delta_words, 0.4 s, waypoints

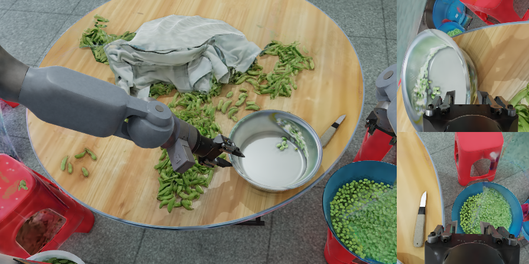R 397 747 482, 24 93 27, 74 0 -67, 42. L 30 789 461, 62 77 14, -74 63 -24, 42. Camera 851, -7 81 58, 100 9 0

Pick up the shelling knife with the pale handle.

R right 1 near 1 tipaway 0 open 1 L left 30 up 37 near 7 tipaway 0 open 1
